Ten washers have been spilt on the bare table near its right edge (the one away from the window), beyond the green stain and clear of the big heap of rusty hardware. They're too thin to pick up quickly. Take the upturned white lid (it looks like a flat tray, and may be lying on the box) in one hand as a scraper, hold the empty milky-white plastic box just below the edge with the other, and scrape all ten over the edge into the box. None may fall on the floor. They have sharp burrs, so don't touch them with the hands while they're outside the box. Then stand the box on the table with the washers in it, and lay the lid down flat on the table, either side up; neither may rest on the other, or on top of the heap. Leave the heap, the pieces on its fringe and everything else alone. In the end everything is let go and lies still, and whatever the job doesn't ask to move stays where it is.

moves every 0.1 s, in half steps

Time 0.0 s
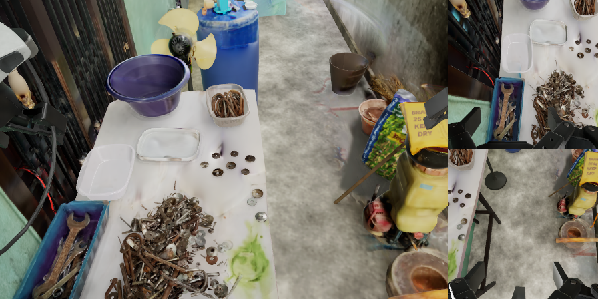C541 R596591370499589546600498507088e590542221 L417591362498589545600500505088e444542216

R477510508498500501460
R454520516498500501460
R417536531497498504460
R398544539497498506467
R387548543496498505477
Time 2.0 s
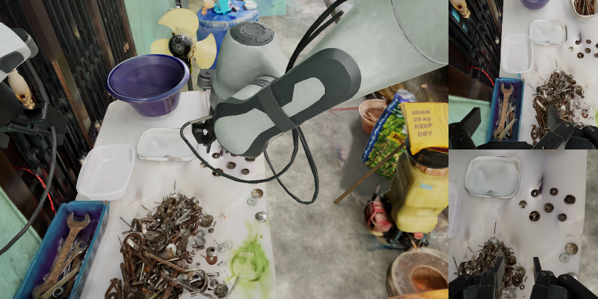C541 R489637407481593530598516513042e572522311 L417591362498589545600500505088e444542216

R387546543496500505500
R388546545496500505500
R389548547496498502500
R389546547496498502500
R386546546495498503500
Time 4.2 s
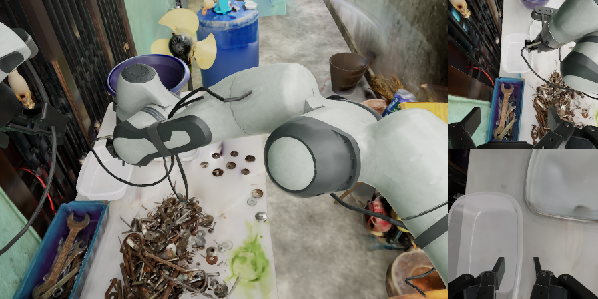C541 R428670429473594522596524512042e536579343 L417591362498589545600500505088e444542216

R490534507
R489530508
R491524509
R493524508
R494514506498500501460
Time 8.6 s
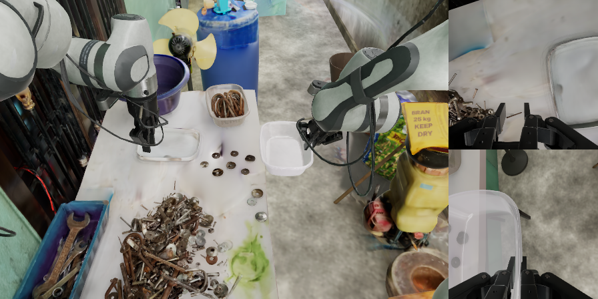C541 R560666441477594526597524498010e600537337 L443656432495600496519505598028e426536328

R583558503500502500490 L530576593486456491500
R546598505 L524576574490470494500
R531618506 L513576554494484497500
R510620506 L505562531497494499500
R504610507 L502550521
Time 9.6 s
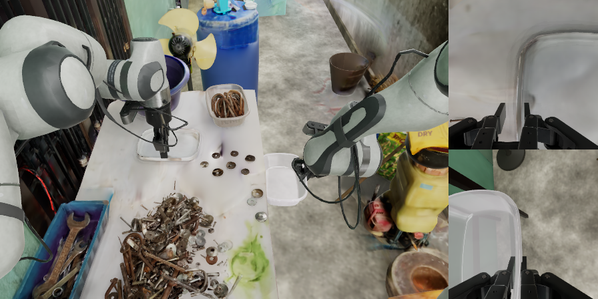C541 R556700441477594526597525498010e598557353 L448677447500599489500511599028e428559348

R454498502
R477498503
R496500502
R510502501
R504502500
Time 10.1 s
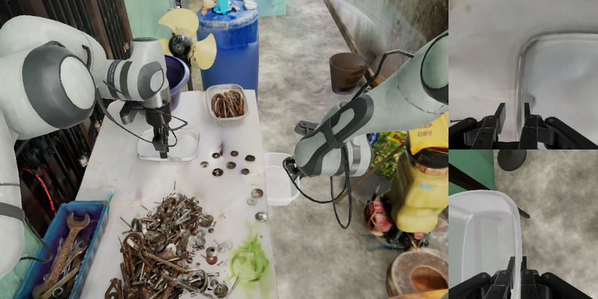C541 R552700442477594526597524497010e594557353 L448677447500599489500511599028e428559348

hold
hold
hold
hold
hold
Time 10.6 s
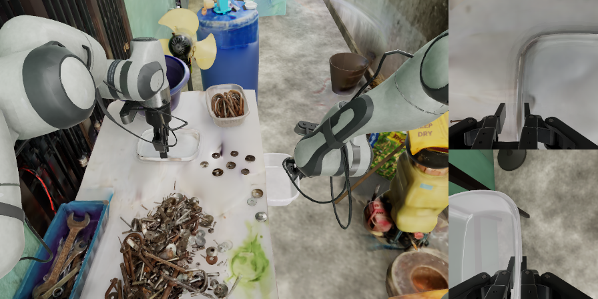C541 R552700442478594526597524497010e594557353 L448677447500599489500511599028e428559348

hold
L500506500
L500512500
L501514502
L502516504
L500514504
L500512504
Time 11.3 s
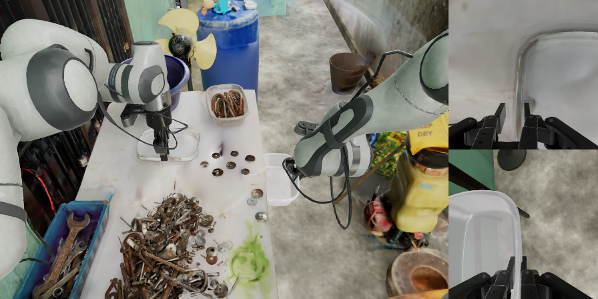C541 R552700442478594526597524497010e593557353 L448680447500599489500511599028e428561349

L500514504
L502514504
L502514504500502500500
L502514504
L499514503
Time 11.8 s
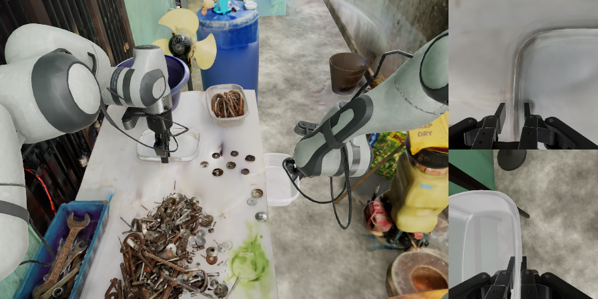C541 R552700442478594526597524497010e593557353 L448683447500599489501511599028e429563350

L501512502
L501514502
L502514504
L501516502
L500500500
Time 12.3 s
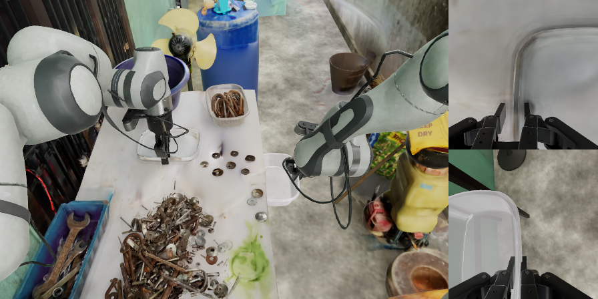C541 R552700442478594526597524497010e593557353 L448684447500599489501511599028e429563350

hold
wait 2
L500502500500500500472
L500502500500500500472
L500502500500500500474
L501502502500500500484
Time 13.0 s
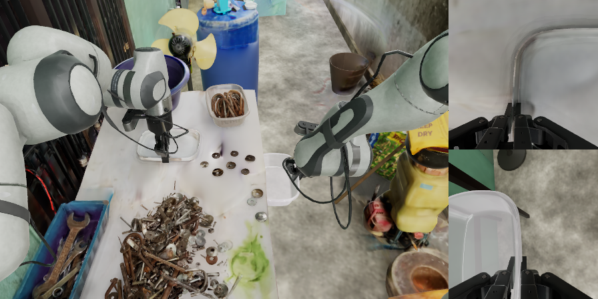C541 R552700442478594526597524497010e593557353 L448684447500599489501511599006e429563350

L501500502500500500493
L500502500500500500494
L500490500500500500494
L500478500
L502450499
L501434497
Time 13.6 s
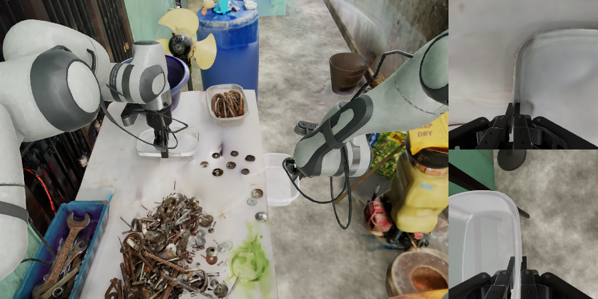C541 R552700442478594526597524497010e593557353 L448678448500599489501511599004e429561349

L500436496
L500450496
L501476497
L501492497
hold
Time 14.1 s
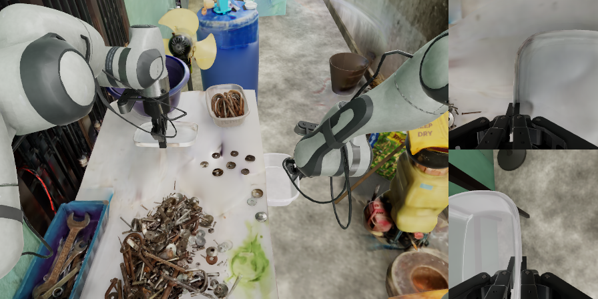C541 R552700442478594526597524497010e593557353 L448669448499599489501511599004e429556346

hold
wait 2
L496498502500514500497
L493498504500526500497
L487498505498542501497
L482498505496556502497
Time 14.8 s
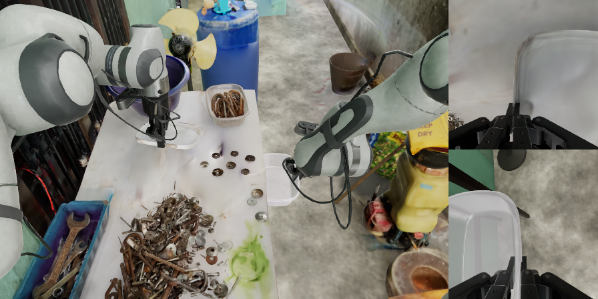C541 R552700442478594526597524497010e593557353 L446669448497599489526512596004e429556346

L481498506497560504497
L481496506499562503497
L481496506498562501497
L480498504498562501497
L480498504499562503497
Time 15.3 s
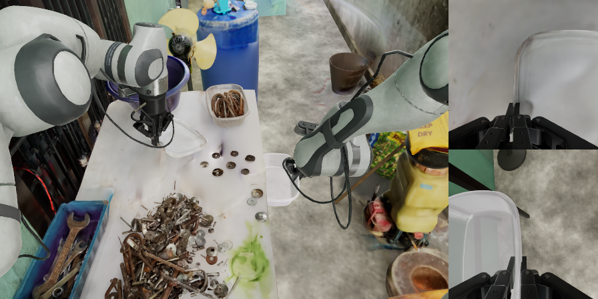C541 R552700442478594526597524497010e593557353 L441668450489599491575514564004e428557347

L482498505499562503497
L481496503499562503497
L480494504498562501497
L481496503498560501497
L481496503499556503497
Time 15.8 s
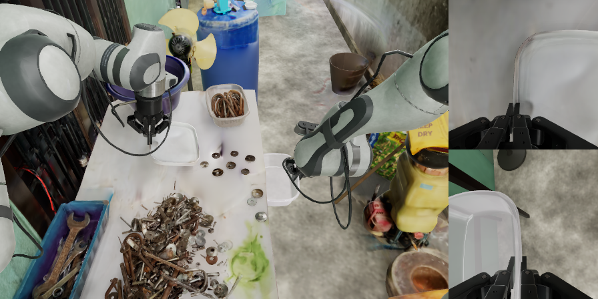C541 R552700442478594526597524497010e593557353 L437668451485599497598515512004e425555345

L488502502501542502497
L494508501500528500497
L498524501500516500497
L503538501
L504542500
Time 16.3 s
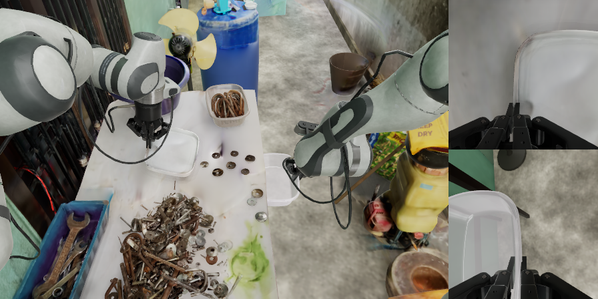C541 R552700442478594526597524497010e593557353 L436673451485599500599515494004e423556345

L499532503
L497512504
L496504502
L498504501
L498504501
L498504501
L498504501
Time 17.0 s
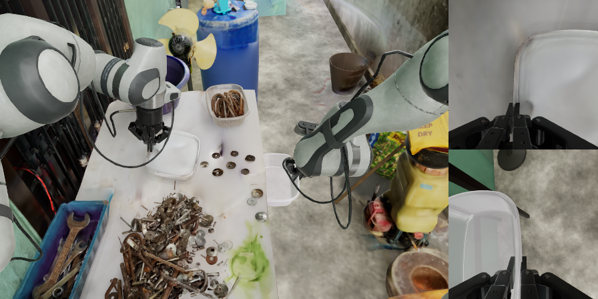C541 R552700442478594526597524497010e593557353 L436676451485599500599515494004e424557346

L498504501
hold
hold
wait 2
L519500497
L537500493
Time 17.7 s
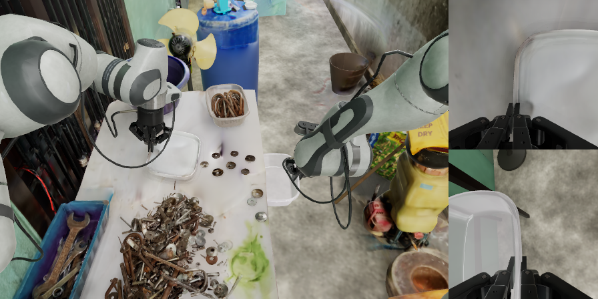C541 R552700442478594526597524497010e593557353 L438676451484599501599516494004e425558347

L553500489
L552498488
L548498488498498501496
L550496487
L552498488
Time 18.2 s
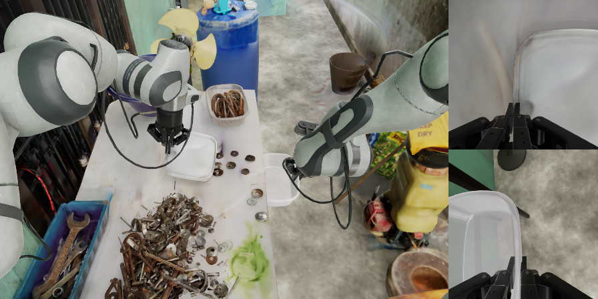C541 R552700442478594526597524497010e593557353 L452676449484599501598516494004e430557347

L551498489
L548498488
L551498489499498498496
L552498488
L552498490
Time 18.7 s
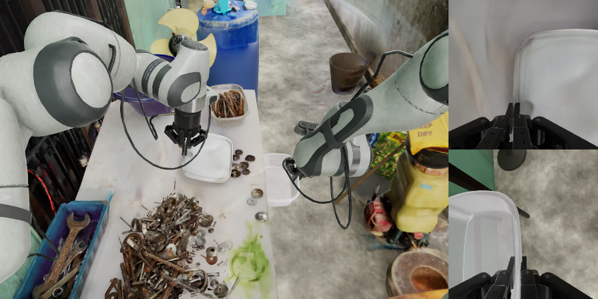C541 R552700442478594526597524497010e593557353 L465676447484599501599516495004e436557347

L552498490
L552500490
L547500490
L543500491498498501496
L541500492
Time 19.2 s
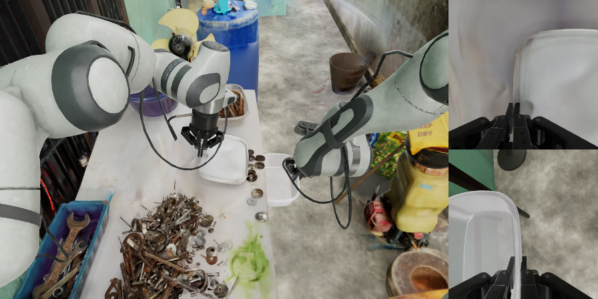C541 R552700442478594526597524497010e593557353 L477676445483599501599517496004e442559348

L544500492
L544500492
L542500493
L544500492
L544500492
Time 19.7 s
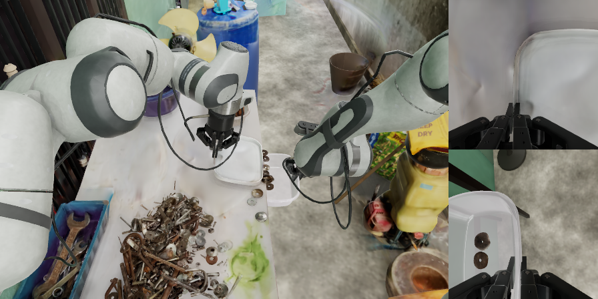C541 R552700442478594526597524497010e593557353 L488676444483599501599517496004e447561348

L540498494
L537498496
L521498498
L506498499
hold
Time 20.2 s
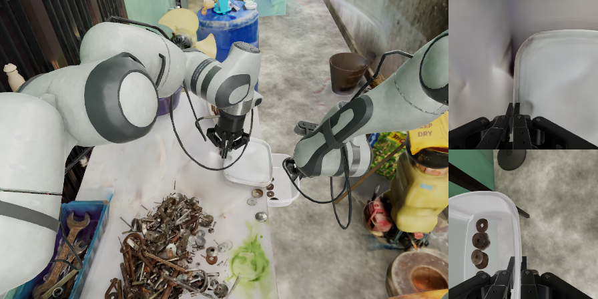C541 R552700442478594526597524497010e593557353 L494676444483599500599517496004e450563349

hold
hold
L501498497
L501498497
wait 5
R501500477 L494478497500498496497
R500500454 L486458496501496493497
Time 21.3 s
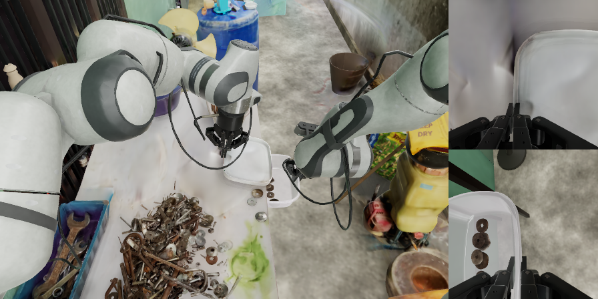C541 R552700439478594526597524497010e593556353 L494673443485599500599515497004e449561347

R500498432 L473454480
R500498429 L472470461
R500498429 L465492428501498502497
R501498431 L453492409500494504497
R500498432 L443492394501494506497
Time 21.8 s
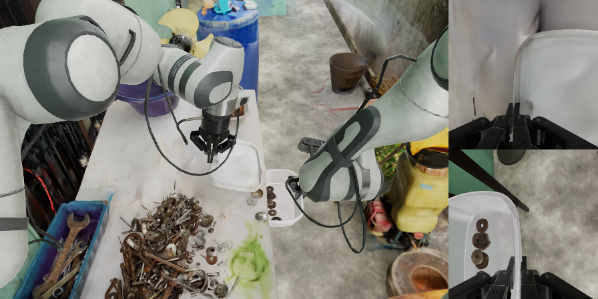C541 R552700421478594526597524497010e593550349 L483667427484599499599516500004e443544338

R499498430 L446490393503496505497
R499498430 L449494398503498505497
R500498432 L450492404500496504497
R499498439 L467500434
R498498446 L481510456501498502497
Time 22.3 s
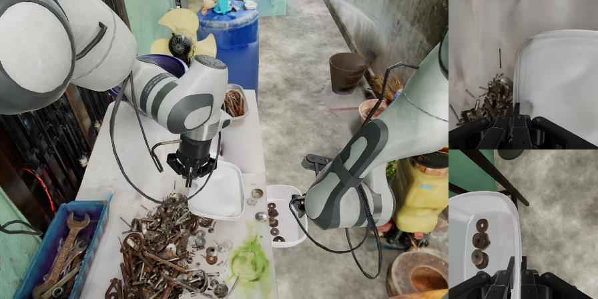C541 R552700405478594526597524497010e592546346 L471666404479598498598521503004e440530323

R498498471 L499528482
R500498491 L505538497
L507538508
L502532508
L499514507
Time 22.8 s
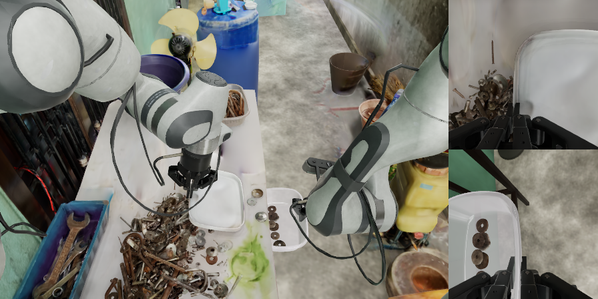C541 R552700402478594527597524497010e592545345 L472673402479598498598521503004e440532325

L500504504
L502502504
L500502504
L500502504
L499504503
L501504502
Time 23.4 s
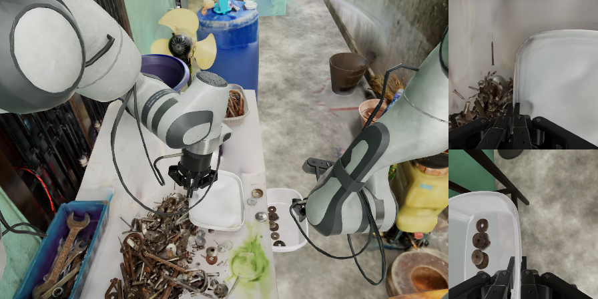C541 R552700402478594526597524497010e592545345 L472674403479598499598521503004e441532326

hold
hold
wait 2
L515500499
L531500499500502500497
L542500498500504500497
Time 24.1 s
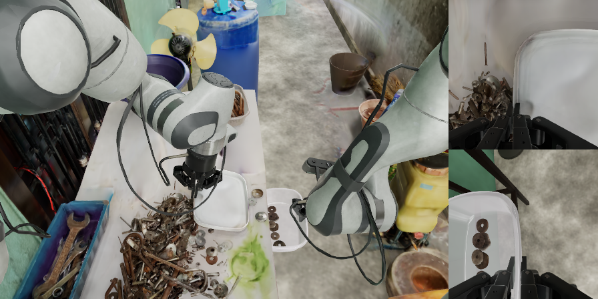C541 R552700402478594526597524497010e592545345 L476674403479598499598521502004e442533326

L538498500
L534498500500502500496
L536500499500504500496
L539500497
L538500498500502500496
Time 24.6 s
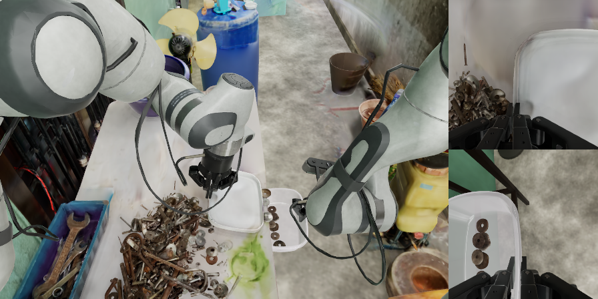C541 R552700402478594526597524497010e592545345 L485674402479598500598521500004e446535328

L537500501
L538500500500502500496
L536498499
L533498498
L516498500
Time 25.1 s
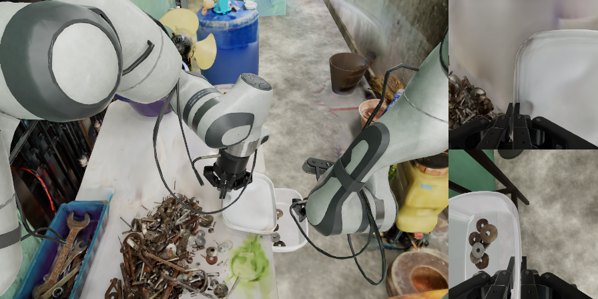C541 R552700402478594526597524497010e592545345 L494674402479598500598521499004e449536329

L505498502
L499496503
hold
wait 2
R525502500 L484480509498502492497
R550502500 L470462516499502485497
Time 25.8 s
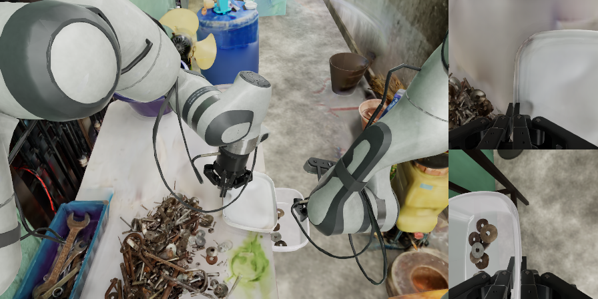C541 R555700402478594527597524497010e594545345 L493672404482598500598518498004e447536330

R576502498 L445460532500500484497
R580500496 L439474538500500487497
R559476495 L433498557498500488497
R541452496499500503490 L421506577499500489497
R515416494 L411512587500500491497
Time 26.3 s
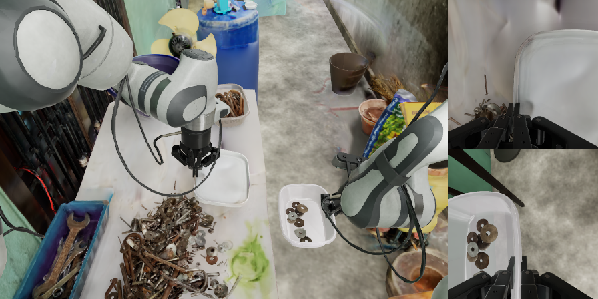C541 R570696403477594527597525497010e607542339 L475668417491600500600509498004e438535329

R503400494498500505490 L416510584499500489497
R488394499 L416508584501502488497
R482396505 L412506586499502489497
R459418520499500503490 L414510585499500489497
R437436532 L417508586499500489497
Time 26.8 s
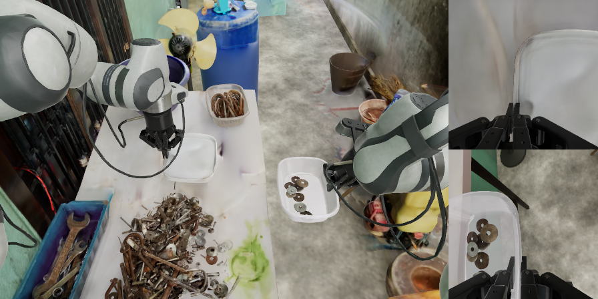C541 R565669406475593527596527497010e610527319 L449672441501600500600499498004e426547340

R417468549 L419506582500500491497
R413488558 L423506576498500492497
R406504562 L449514557499502494497
R409508563 L466524539499502494497
R414510564 L491540516
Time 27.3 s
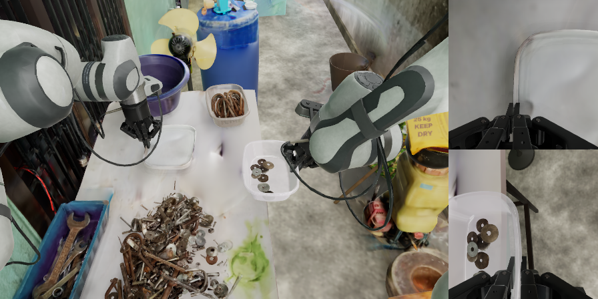C541 R541666420474593527596528497010e598530329 L433677455507600499600493498004e420561347

R413510565 L499546507
R412508564 L504538503
R413508563 L502526504
R432514551 L497508504
R448522539 L499504503
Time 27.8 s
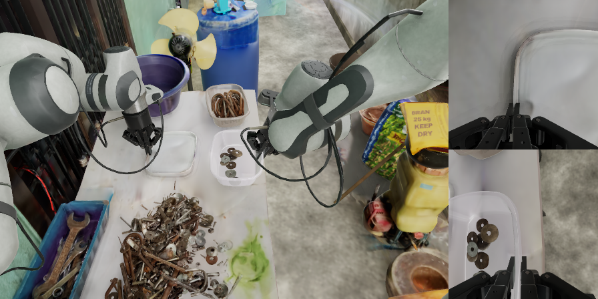C541 R520668434474593527596528497010e587539340 L433684456508600499600492498004e420565349

R477540521
R492552511
R498548501
R497532504
R497512504
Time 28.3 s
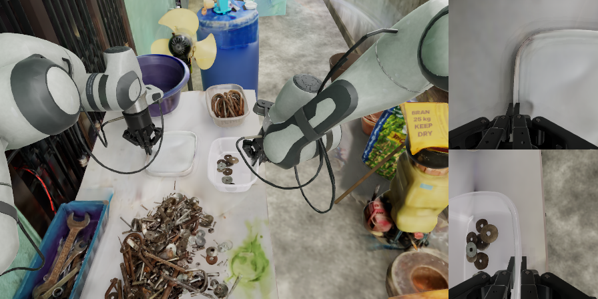C541 R518677436474593527596528497010e584545345 L433684456507600499600493498004e420566350

R498508501
R500508500
R500508500
R500506500
R500506500
R500506500
R499506498
R499506498498500501540 L499500498500500500540
R499506498498500501540 L499500498500500500540
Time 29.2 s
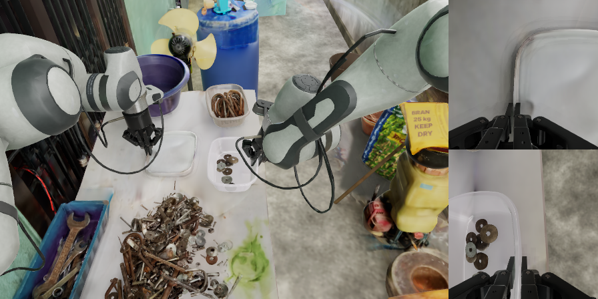C541 R518678436474593527596528497016e583545345 L433684456507600499600493498010e420565350

R499504498498500501540 L500498500500500500540
R498496501501500502540 L504494503502500499540
R505472493501500502540 L503470501502500499540
R516452482500500500540 L501446497500498500540
R525422475500500500540 L500414496499498498540
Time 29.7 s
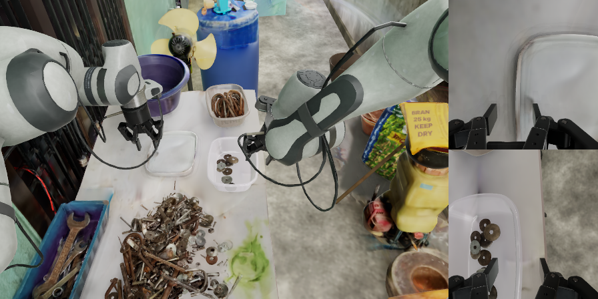C541 R520671435473592527596529497062e585541342 L433677457507600500600493498056e420562348

R527410470497500499530 L502402495499500498537
R523426472498498501521 L501420497499502498528
R518446479498498501512 L502442495499500498519
R505478488 L504476498499500498510
R502494495 L501494497
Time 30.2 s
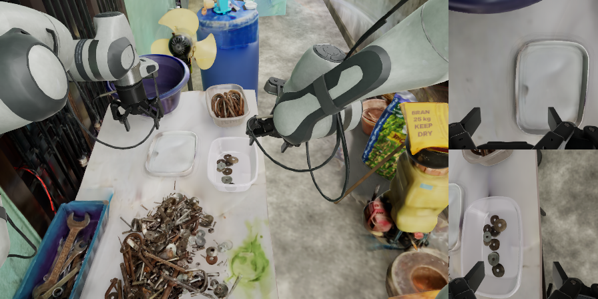C541 R524657430473593526596529497088e590532332 L433661456507600499600493498089e421554344

hold
hold
hold
hold
hold
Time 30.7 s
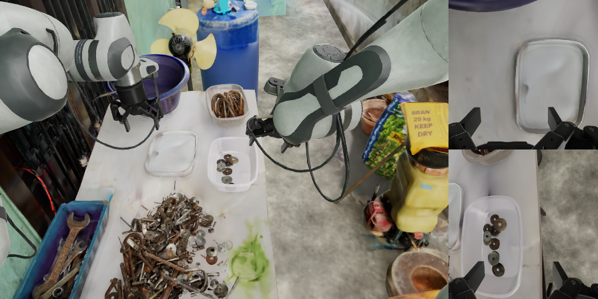C541 R524657430473593526596529497088e590532332 L433662456507600499600493498089e421554344

hold
hold
hold
hold
hold
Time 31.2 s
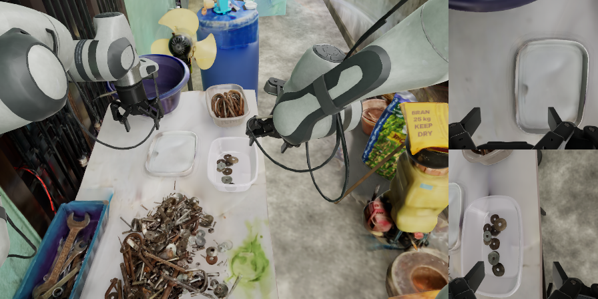C541 R524657430473593526596529497088e590532332 L433662456508600499600492498089e421554344

hold
hold
hold
hold
hold
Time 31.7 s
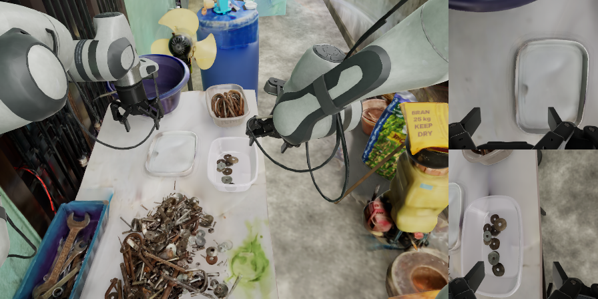C541 R524657430473593526596529497088e590532332 L433662456508600499600492498089e421554344

done
